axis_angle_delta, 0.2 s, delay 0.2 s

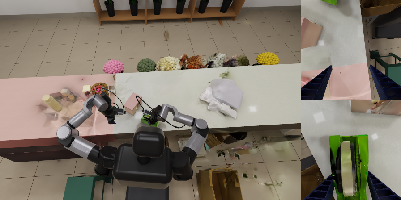R 387 -6 76, 15 43 -89, 94 -34 -1, 58. L 335 260 182, 0 -26 -97, -100 1 0, 78. Camera -113 -43 1298, 50 3 -87, 7 -100 0

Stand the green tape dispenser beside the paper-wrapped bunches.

right position: 0.3 -0.7 0.3; rotation: 0.22 -0.22 -0.95 1.4; gripper: 1.6
left position: 0.0 0.0 0.0; rotation: 0.48 0.15 -0.87 0.1; gripper: 8.0
